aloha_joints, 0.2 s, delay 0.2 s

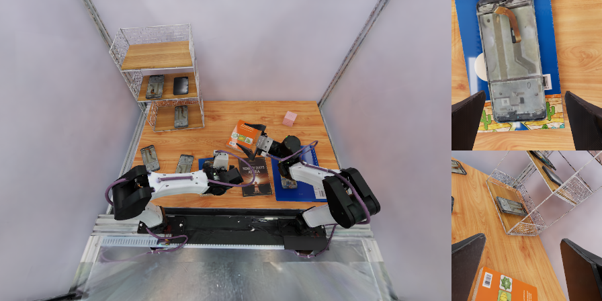R joints 24 85 33 63 -47 -30, 325 -47 252, 33 93 14, 70 -34 63, 84. L joints -66 92 55 -39 -42 -58, 203 69 75, 68 9 -73, 0 -99 -13, 84. Camera -114 11 864, 51 2 -86, 2 -100 -1
[-1.158, 1.603, 0.956, -0.680, -0.737, -1.005, 1.00, 0.414, 1.475, 0.573, 1.101, -0.812, -0.530, 1.00]

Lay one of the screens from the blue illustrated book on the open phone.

[-1.157, 1.584, 0.950, -0.727, -0.759, -1.008, 1.00, 0.414, 1.475, 0.573, 1.101, -0.812, -0.530, 1.00]
